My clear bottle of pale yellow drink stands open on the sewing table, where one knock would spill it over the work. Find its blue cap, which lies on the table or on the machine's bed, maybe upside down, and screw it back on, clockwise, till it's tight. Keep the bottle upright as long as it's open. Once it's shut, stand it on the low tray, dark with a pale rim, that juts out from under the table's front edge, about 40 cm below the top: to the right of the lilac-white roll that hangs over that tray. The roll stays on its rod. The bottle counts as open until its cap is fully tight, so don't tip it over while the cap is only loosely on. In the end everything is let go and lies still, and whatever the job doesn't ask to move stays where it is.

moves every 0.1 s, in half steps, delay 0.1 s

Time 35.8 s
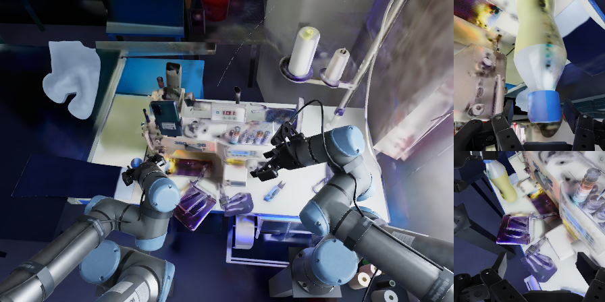C559 R535694348440578518554522581087 L429711358448557564422499438065

R643452520493522477500 L498500499509494505500
R644452525495524477500
R642454529497526478500
R644456529497528478500
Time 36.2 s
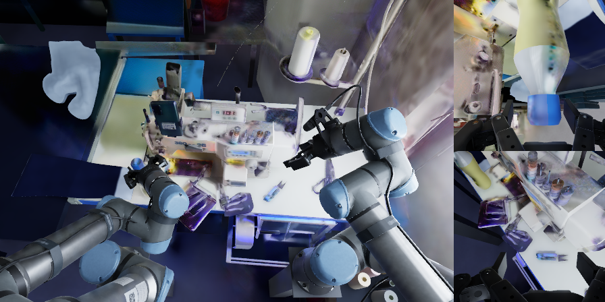C559 R562686352455586523568516571087 L429711358445553565423499436065

R644456529497528476500
R646456530497528476500
R636460529497526478500
R628462528496524480500
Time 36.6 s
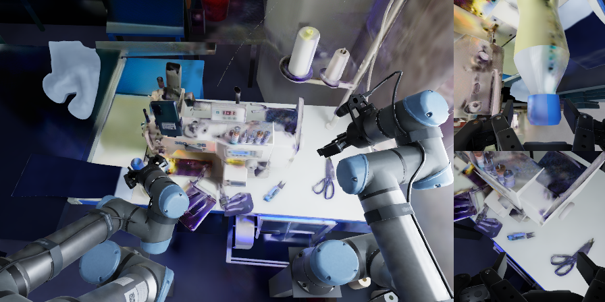C559 R588678357473592528582506557087 L429711358445553565423499436065

R590472520497516484500
R563480515499510489500
R525492506
R511496504
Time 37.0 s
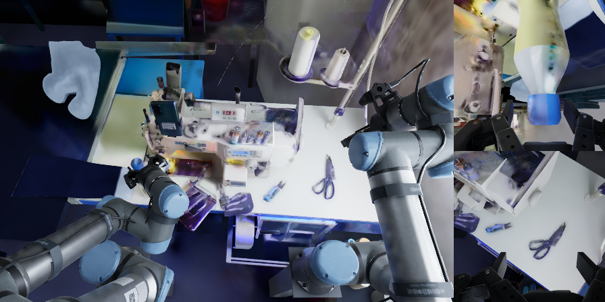C559 R601674360483594529586501550087 L429711358445553565423499436065

hold
hold
L492504499
L483506501
L485508499500502500460
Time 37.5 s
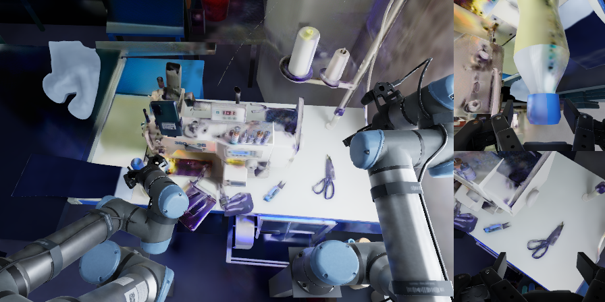C559 R601674360483594529586500550087 L427711358445553565424500436065

L494504500500502500460
L500504500500500500460
L500502500498500499460
L500502500498500499460
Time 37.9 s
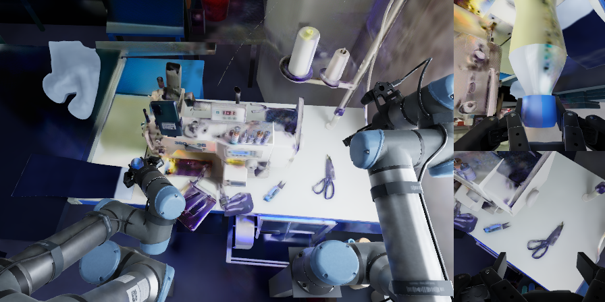C559 R601674360483594529586500550087 L427712358445553565423500436040

L500502500497500501460
L500502500499500502460
hold
hold
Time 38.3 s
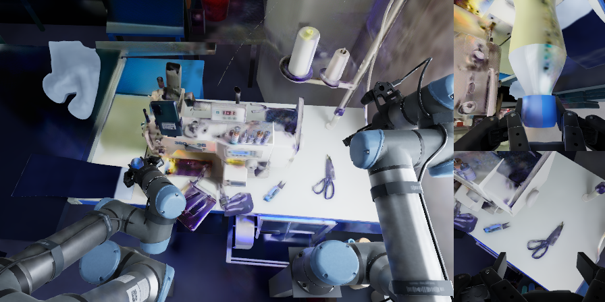C559 R601674360483594529586500550087 L427712358445553565423500436040

hold
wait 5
L500488500
L500472500
L508436494500504500490
